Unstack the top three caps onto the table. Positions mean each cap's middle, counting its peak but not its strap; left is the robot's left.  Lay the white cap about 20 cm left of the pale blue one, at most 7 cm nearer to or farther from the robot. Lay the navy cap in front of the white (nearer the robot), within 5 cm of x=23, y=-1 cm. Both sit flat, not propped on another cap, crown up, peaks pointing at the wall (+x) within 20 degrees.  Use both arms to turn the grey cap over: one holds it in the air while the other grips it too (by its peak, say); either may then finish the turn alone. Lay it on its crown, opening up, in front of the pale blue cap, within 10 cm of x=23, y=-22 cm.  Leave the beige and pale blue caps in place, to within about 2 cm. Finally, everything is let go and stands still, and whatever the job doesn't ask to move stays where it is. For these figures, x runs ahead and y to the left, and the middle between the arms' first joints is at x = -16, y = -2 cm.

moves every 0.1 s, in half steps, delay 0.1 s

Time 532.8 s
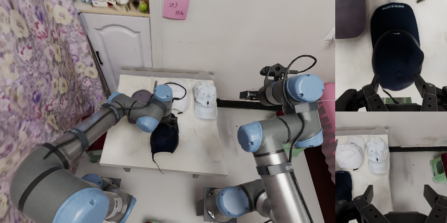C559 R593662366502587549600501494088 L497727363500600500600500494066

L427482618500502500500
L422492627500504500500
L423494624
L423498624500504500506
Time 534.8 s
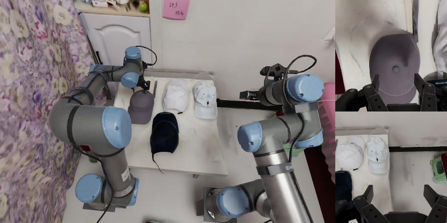C559 R593662366502587549600501494088 L460738423500600500600500490058

L500560496498500501489
L500540496500500500495
L501526497
L501512497499500498461
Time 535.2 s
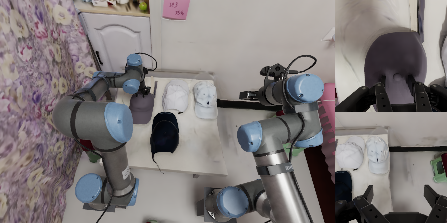C559 R593662366502587549600501494088 L460747422500600500600500491040

L501508497497500499461
L499504498498500501462
L499502498500500500478
L500500500500500500484
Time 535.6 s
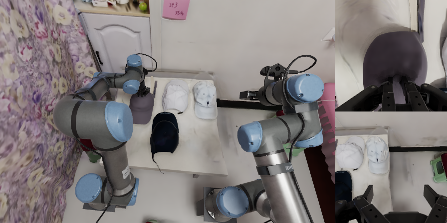C559 R593662366502587549600501494088 L461748422500600500600500491017

L501502497500500500484
L499500498500500500484
hold
hold
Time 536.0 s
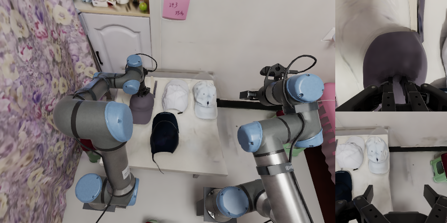C559 R593662366502587549600501494088 L461748422500600500600500491017

R499504503498498505500 L500484500
R496510506494494511500 L500466500
R493520512490490525492 L501424502500498500490
R488526517487486533492 L501394502500494500490
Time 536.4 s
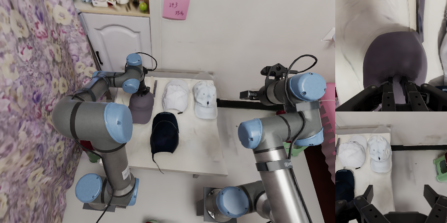C559 R593663366497588547600506496088 L461744422500600500600500491017

R486534522483482543488 L503366501498486501490
R485536525480478547495 L504360498496478500490
R486540526480476551492 L517368485493462499490
R486540526480476551495 L530380470492450497490
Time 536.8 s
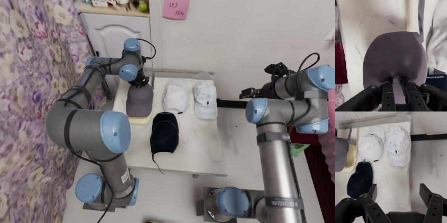C559 R590670370468588535594532506076 L461722422500600497600500501017

R486540526480476551492 L558410444489430494490
R486538526479478550500 L574428428487416491490
R485538525479478550492 L594452409484404490490
R485538525479478550500 L600458402484402490490
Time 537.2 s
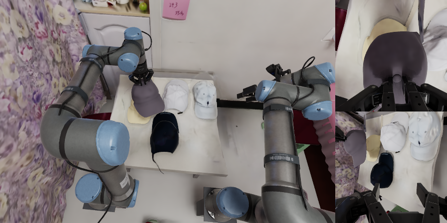C559 R587677375437576516577562512067 L472706411507599491589498545017

R482536522479476550493 L605472398483404488490
R478536519479478550500 L603474399485406487490
R473536513482480546493 L601482404491416486490
R468536508484482541500 L599486405494424487490
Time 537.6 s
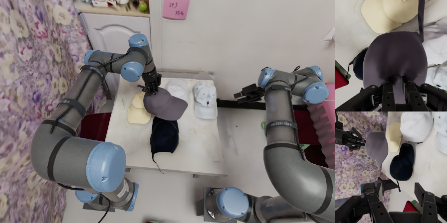C559 R583684378415553496552585512060 L490700393521597489546500589017

R461534501486484535493 L598492408499432487490
R454534497487484533500 L596494409498434486490
R456530492489488527500 L592496413500436487490
R459526493490488525500 L586496415499438487490
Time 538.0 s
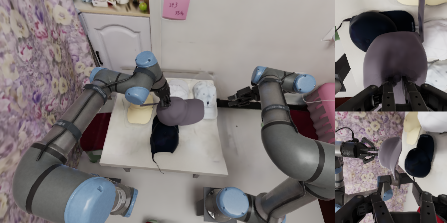C559 R576690378406531483530595508053 L508699376532595499503500600017

R470518492492492517500 L565496436500454491490
R478516495495494513500 L547498454499468494490
R490506498498498505500 L521498479500486496490
R494504501 L509498491499494498490
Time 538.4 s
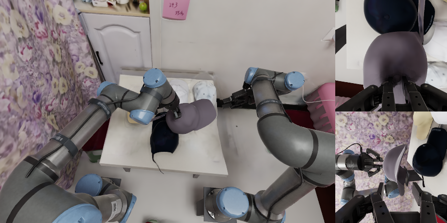C559 R571693377405520478519598505053 L519699365536593508476501597017

hold
hold
hold
hold
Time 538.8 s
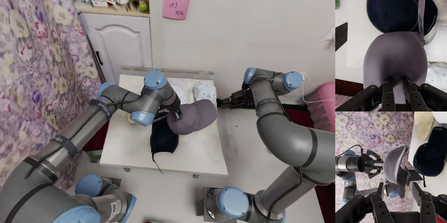C559 R571694377405519477519598504053 L520699364536593508475501597017

R488504497500500500494
R475506494500500500494
R449512484500500500487
R432514481500500500493
R426514479500500500488
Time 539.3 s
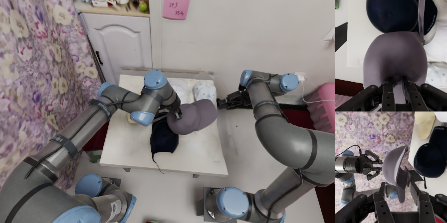C559 R565695376405519477519598504044 L520698364536593508475501597017

R436512481500500500495
R456508487500500500495
R473504490
R489500496500500500465
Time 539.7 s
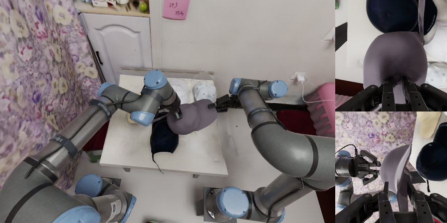C559 R554698373405519477519598504036 L520698364536593508475501597017

R496500497500500500464
R499500498500500500465
R499500498500500500482
R499500498500500500494
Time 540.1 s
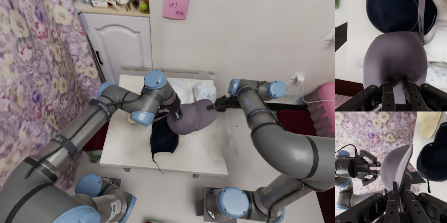C559 R553698373405519477519598504007 L520698364536593508475501597017

R499500498500500500494
R499500498500500500494
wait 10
L502500499500500500527
L502500499500500500527
L496486497500500500540
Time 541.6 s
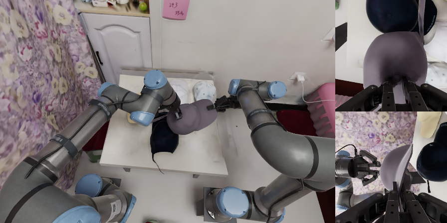C559 R553698373405519477519598504007 L520699365536593508475501597022

L489474496500500500531
R506500499483502497494 L472446493500500500529
R513502500468506493494 L457432494500500500517
R528504503433514485494 L430422493500500500519
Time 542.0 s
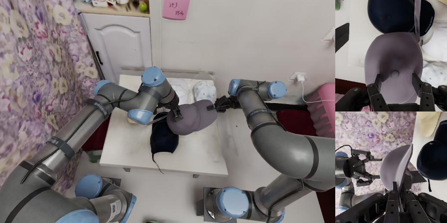C559 R554698372405519477520598498007 L517692364536593508475501597062

R537506503413518479494 L413430494500500500509
R546508503388522473494 L391440494500500500517
R548510504383522473494 L381448496500500500509
R548514504380524470494 L381456496500500500512
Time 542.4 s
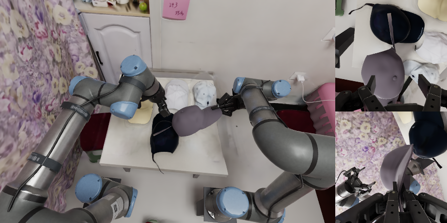C559 R560699372405519477529577443007 L500680363536593508475501597081

R547518502381524472494 L388460497
R546526503380524470494 L417472497
R546532503380524470494 L439480498
R544542504380524470494 L472490497
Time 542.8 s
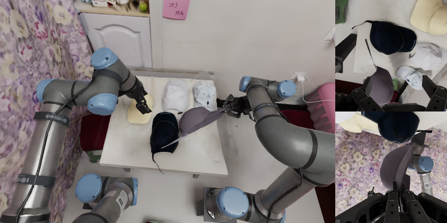C559 R568702373405519477525509404007 L481674363536593508474501597088

R541548503380524470494 L488496499
R539554504381524472494
R538556502380524470494
R537568503385524472494
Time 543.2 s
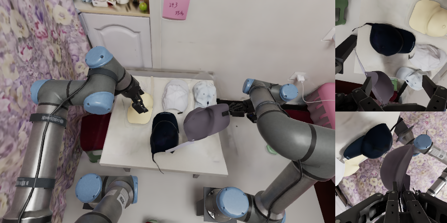C559 R576711373405519476506435424007 L479673363536593508474501597088

R532580503391522474494
R521602501411518480494
R513618500428514483494
R506626499457510489494
